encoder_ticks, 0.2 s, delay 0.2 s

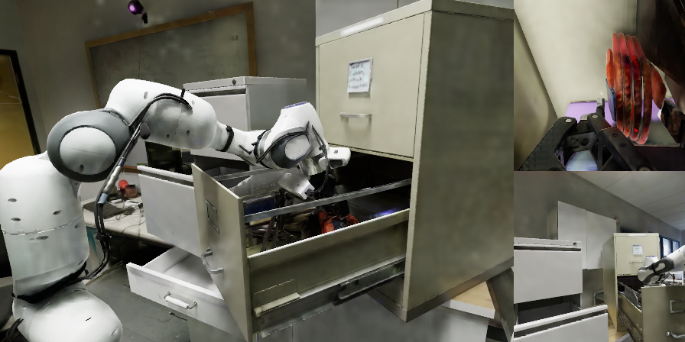R joints -1 2 -27 -109 -7 130 13, 570 -322 250, 26 -24 -94, 62 79 -3, 60. Camera -168 -551 589, 81 54 -24, 54 -84 -5
2037,2070,1739,811,1972,3527,2200,60

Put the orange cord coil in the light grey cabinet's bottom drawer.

2030,2093,1736,820,1988,3549,2176,57
